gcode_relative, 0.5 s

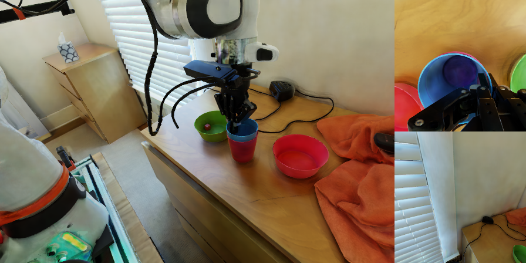R 419 -64 79, -20 -6 -98, 5 100 -8, 6. Camera 135 -394 422, 38 70 -61, 79 -59 -18

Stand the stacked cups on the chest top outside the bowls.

G91 G1 X-0.5 Y0.0 Z0.1 A0.0 B-0.1 C-0.1 S0.4
